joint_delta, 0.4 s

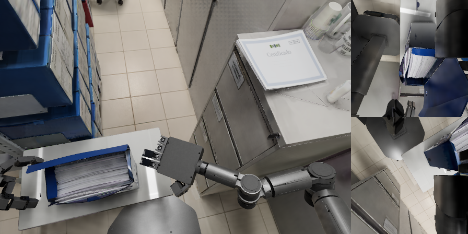R joints 148 -68 -11 107 -18 -38 -113, 331 -90 373, -4 -26 -96, -98 -18 9, 138, tips -102 -8 162, -193 -155 132, -172 -180 132, -51 -80 43, -35 -101 41. L joints -121 -14 -8 110 66 -34 -9, 367 404 360, -29 -81 -51, 65 22 -72, 139, tips -106 19 158, -183 166 130, -161 190 129, -47 84 40, -29 104 40. Camera 175 27 1191, 42 -19 -89, -22 -97 11

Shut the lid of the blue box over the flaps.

R500500500500500500500499i500500500m500500499r500500500l500500499 L541507517496603460457499t500500500i500500500m500500500r500500501l500500500
